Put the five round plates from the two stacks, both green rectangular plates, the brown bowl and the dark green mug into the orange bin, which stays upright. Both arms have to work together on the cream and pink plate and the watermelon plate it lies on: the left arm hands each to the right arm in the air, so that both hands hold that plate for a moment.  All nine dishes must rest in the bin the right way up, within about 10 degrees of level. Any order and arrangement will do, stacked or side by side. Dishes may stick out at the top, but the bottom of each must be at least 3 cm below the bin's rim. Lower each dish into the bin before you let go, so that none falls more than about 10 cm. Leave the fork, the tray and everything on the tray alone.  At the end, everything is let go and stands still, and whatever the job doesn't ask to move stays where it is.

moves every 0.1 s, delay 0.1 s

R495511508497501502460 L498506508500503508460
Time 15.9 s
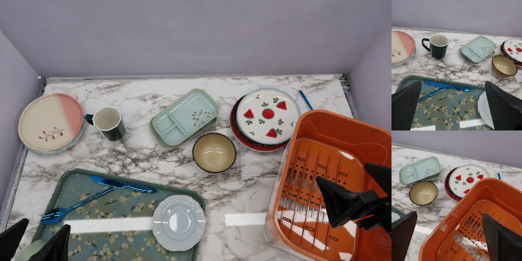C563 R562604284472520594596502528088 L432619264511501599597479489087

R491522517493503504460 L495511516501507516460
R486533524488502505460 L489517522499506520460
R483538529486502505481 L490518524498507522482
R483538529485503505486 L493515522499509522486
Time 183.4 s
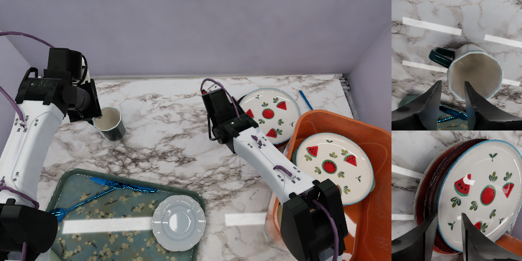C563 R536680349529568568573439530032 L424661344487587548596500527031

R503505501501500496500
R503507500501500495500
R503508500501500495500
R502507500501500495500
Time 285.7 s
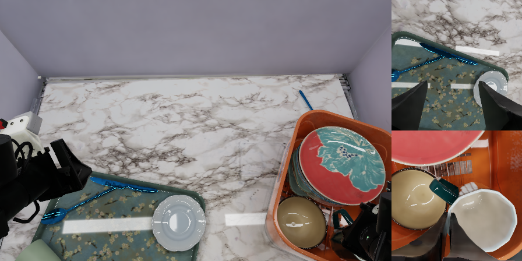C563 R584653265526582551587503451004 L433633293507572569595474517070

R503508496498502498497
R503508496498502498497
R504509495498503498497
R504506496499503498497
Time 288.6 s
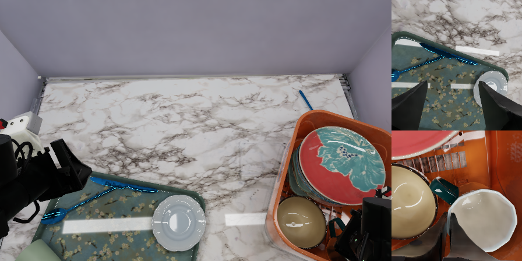C563 R585663262529585544585498448004 L433633293507572569595474517070

R500498504502499499515
R500492502501500499514
R499487500499499500500
R499479498
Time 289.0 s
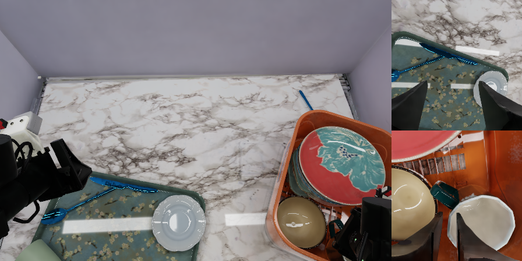C563 R585662263531584545585497447018 L433633293507572569595474517070

R498474497
R498472494496499501540
R498472491494499501540
R498466491494499501540
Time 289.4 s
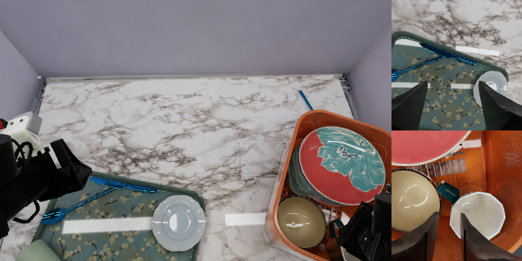C563 R585651263531582548585499447057 L433633293507572569595474517070

R498463491494499501514
R498463495496499501510
R499464499498499501500
R499480498
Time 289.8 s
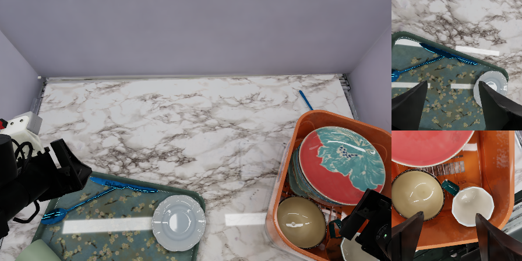C563 R585638265531581549585500447070 L433633293507572569595474517070

R498492496496499501500
R498502494495499501500
R498503494496499501500
R498502496497499501500
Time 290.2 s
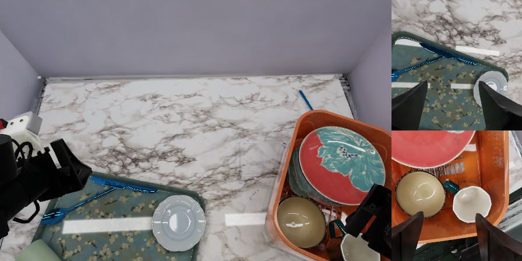C563 R585636265531582548585499447070 L433633293507572569595474517070

R498501497
R498501497
hold
hold
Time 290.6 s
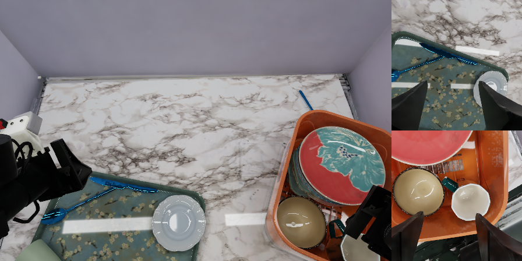C563 R585636264531583546585498447070 L433633293507572569595474517070

hold
hold
hold
hold
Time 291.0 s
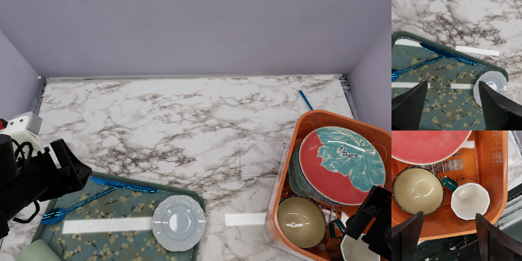C563 R585636263531583546585498447070 L433633293507572569595474517070

hold
hold
hold
hold
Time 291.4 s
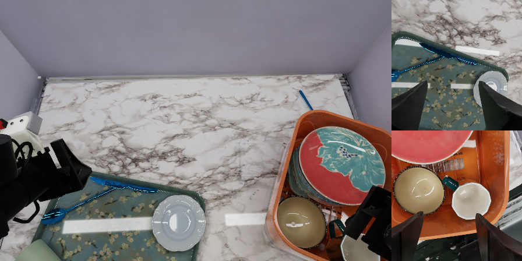C563 R585636264530584546585499448070 L433633293507572569595474517070

hold
hold
hold
hold
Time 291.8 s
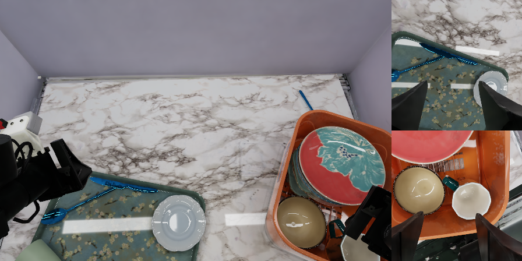C563 R585636264530584546585499448070 L433633293507572569595474517070

hold
hold
hold
hold
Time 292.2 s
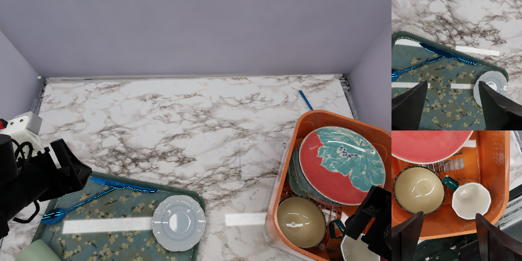C563 R585636264530584546585499448070 L433633293507572569595474517070

hold
hold
hold
hold
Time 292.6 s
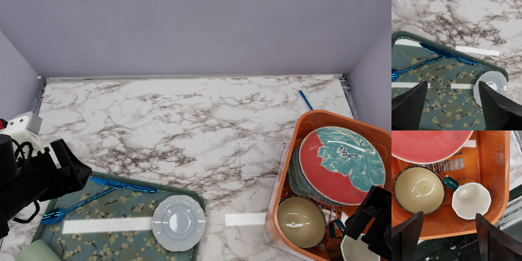C563 R585636264530584546585499448070 L433633293507572569595474517070

done
